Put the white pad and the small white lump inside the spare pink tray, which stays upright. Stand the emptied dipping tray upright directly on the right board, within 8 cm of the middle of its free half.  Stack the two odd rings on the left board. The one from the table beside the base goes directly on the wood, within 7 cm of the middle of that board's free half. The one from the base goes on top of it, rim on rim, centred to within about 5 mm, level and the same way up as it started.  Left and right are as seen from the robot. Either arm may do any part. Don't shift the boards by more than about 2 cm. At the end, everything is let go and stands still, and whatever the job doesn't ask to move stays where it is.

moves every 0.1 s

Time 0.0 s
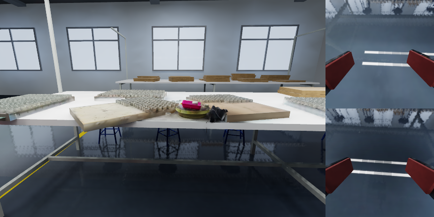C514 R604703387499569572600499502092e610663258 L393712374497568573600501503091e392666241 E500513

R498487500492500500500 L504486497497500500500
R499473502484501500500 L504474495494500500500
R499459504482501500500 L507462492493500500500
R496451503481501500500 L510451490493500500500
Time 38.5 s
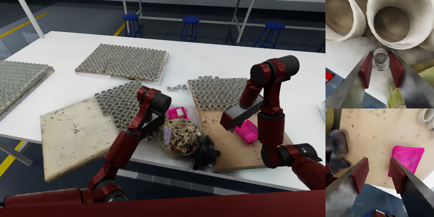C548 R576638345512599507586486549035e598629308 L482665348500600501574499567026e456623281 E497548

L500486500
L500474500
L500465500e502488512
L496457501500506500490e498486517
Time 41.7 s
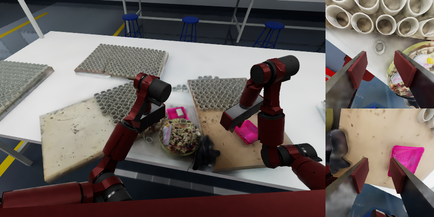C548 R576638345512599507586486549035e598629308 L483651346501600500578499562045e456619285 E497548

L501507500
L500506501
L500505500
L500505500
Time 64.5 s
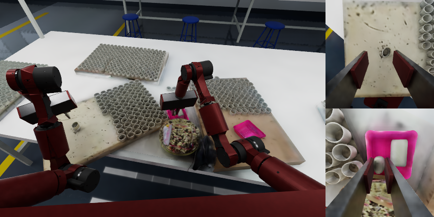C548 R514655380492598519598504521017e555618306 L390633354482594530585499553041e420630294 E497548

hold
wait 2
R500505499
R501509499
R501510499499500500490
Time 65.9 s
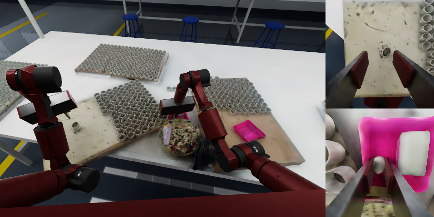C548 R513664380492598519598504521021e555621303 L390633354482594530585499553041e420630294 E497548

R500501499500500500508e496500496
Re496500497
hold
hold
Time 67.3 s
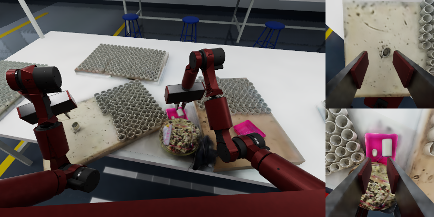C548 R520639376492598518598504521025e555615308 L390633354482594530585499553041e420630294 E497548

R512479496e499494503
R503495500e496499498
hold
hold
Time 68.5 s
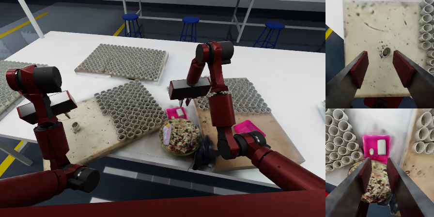C548 R523635376492598519598504520025e555613310 L390633354482594530585499553041e420630294 E497548

hold
hold
hold
hold
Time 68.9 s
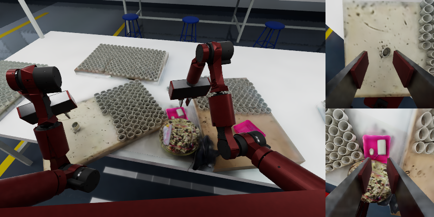C548 R523635376492598519598504520025e555613310 L390633354482594530585499553041e420630294 E497548

done
